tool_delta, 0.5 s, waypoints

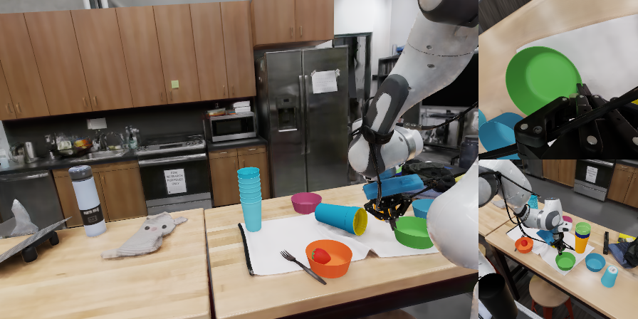R 418 445 744, 24 97 -6, -94 25 23, 3. Camera 494, -3 25 97, 99 10 0

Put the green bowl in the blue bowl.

R484457445500495479497
